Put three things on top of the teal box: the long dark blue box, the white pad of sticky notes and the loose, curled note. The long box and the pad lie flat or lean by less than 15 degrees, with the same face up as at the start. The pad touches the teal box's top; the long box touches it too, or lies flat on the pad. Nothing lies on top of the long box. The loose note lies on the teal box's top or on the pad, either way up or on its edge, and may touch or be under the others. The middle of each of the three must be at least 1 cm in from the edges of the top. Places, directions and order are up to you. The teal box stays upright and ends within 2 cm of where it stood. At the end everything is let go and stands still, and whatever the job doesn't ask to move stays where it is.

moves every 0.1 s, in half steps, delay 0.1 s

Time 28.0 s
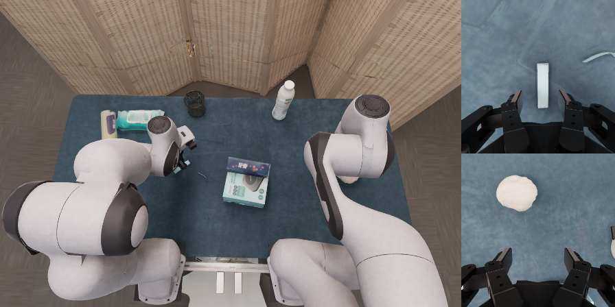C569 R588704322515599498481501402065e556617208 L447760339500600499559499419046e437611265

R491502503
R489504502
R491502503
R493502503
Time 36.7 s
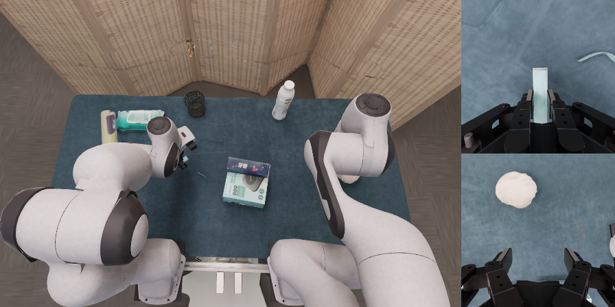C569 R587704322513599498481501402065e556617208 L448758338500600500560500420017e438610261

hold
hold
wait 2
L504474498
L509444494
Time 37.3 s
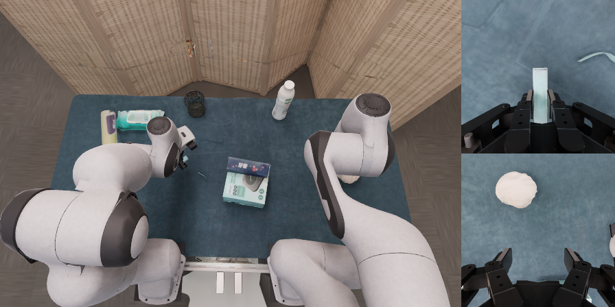C569 R587704322513599498481501402065e556617208 L448757338500600500560500420017e438610259

L533420476500506500490
L556404458499512502490
L589410434501524503490
L610422416502536501490
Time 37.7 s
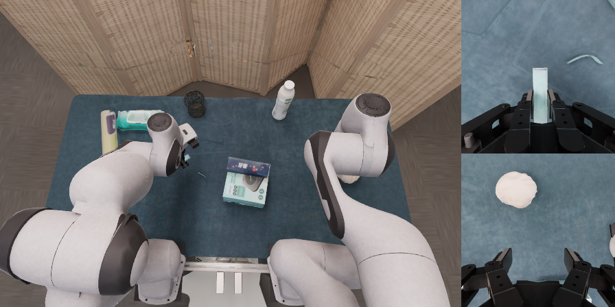C569 R587704322513599498481501402065e556617208 L455747335501600500556499417017e439609247

L621440402502546501490
L623454399502550501490
L626460406500552500490
L631462413499552502490
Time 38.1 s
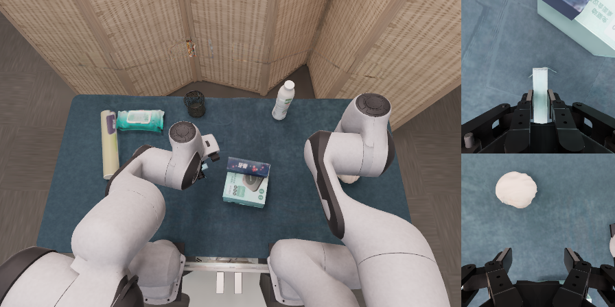C569 R587704322513599498481501402065e556617208 L474739321500600501534501406017e439610231

L635462426499542502490
L643460436499534502490
L649460447497520501490
L655462453496508499490
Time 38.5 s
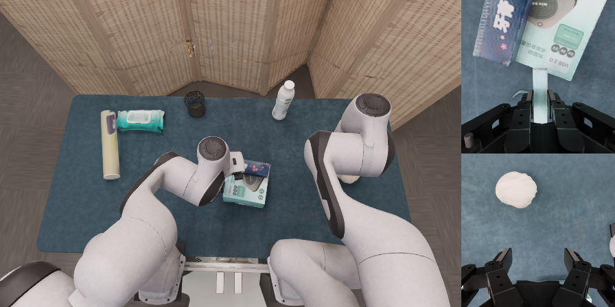C569 R587704322513599498481501402065e556617208 L494734311500600503514503401017e438611225

L649480459
L644500463493496500490
L617534471490496501490
L593560482490496501490
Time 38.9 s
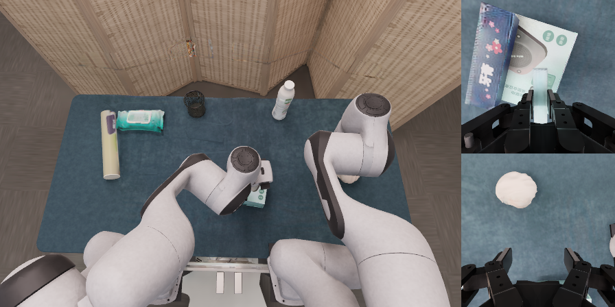C569 R587704322513599498481501402065e556617208 L513732304500600504512504401017e440611228

L560574496493496500490
L539578506494496501490
L525564509494496501490
L520550510
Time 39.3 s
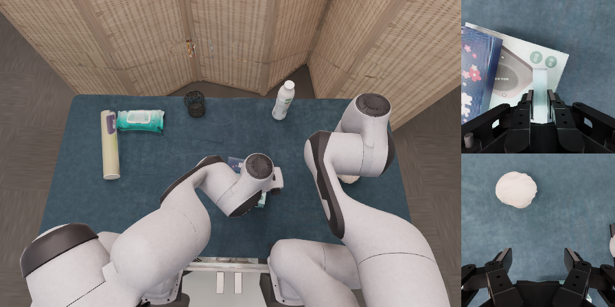C569 R587704322513599498481501402065e556617208 L518741302500600502512502401017e445610238

L520532510
L520518510
L519510508
L519506508
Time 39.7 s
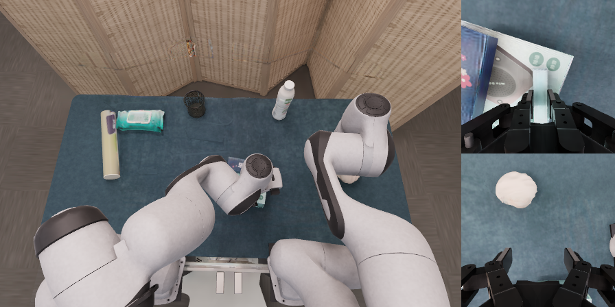C569 R587704322513599498481501402065e556617208 L518745302500600500513500401017e447610243

L518504509
L516504508
L511506505498498499515
L506506502498498499515
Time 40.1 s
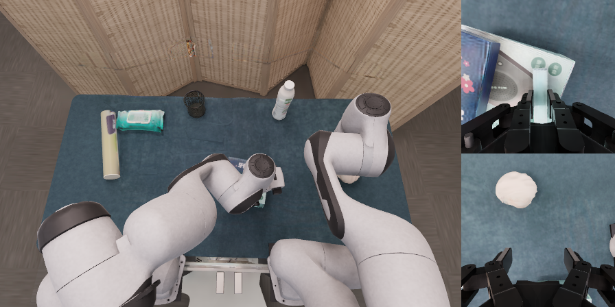C569 R587704322513599498481501402065e556617208 L520745303500600501514501401017e448610245

L502504501500500500515
L497500501500500500508
hold
L497496501
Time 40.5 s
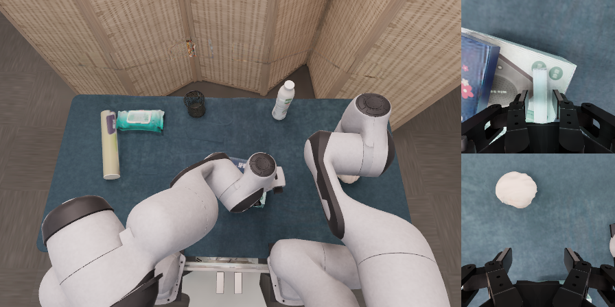C569 R587704322513599498481501402065e556617208 L521745304500600500514500401032e448610247

L497496501
L497496501
L497496501
L497496501
L497496501
L497496501
L497498501
L496498499
hold
L497500498
L498500496
L496502495
L496502495
L496502495
L498500496
hold
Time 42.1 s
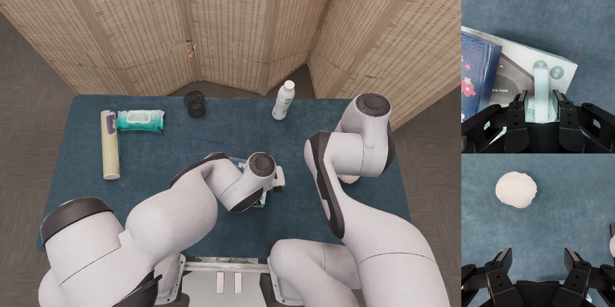C569 R587704322513599498481501402065e556617208 L520745304500600500514500401032e448610247

hold
hold
hold
hold
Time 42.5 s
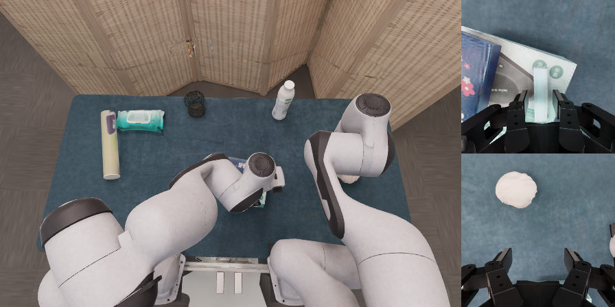C569 R587704322513599498481501402065e556617208 L520745303501600500514500401032e448610245

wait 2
L500470500
L497440501499504502500
L481420504502514501500
L465410510502522501500
L427438517503534499500
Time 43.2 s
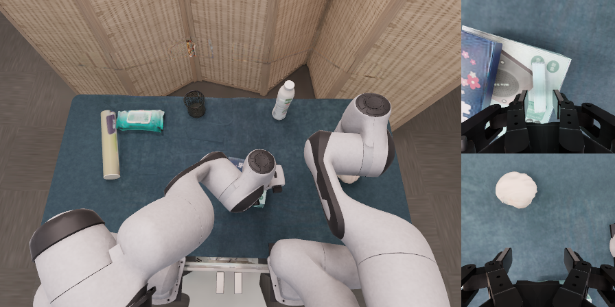C569 R587704322513599498481501402065e556617208 L518737304500600499509499400032e444610239

L394470519503544499500
L366514522502554501506
L352544522501560503506
L355552539502566501500
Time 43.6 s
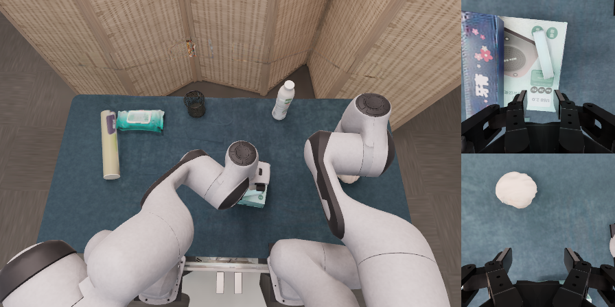C569 R587704322513599498481501402065e556617208 L502735307500600499483499401038e438610231

L367550561503568499500
L380546581504566501500
L390544595505564503500
L413560589505556503500
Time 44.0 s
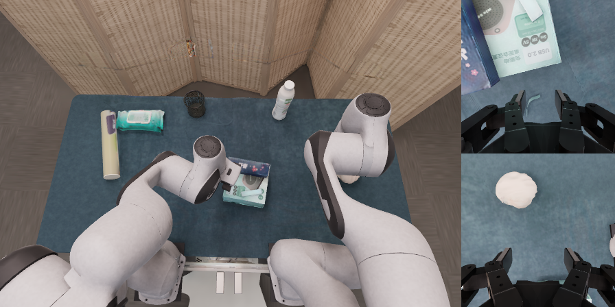C569 R587704322513599498481501402065e556617208 L482741316501600499452500412038e436610233

L434578576502548504500
L461588553499536504500
L479592536499530504500
L494578524499520504500
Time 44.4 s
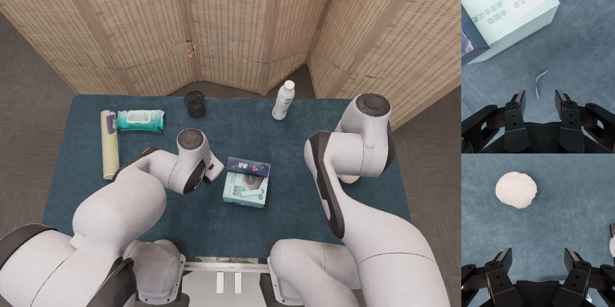C569 R587704322513599498481501402065e556617208 L473749323501600500435501424038e438609244

L499564521501512503500
L500544519499506502500
L500528519
L500516522
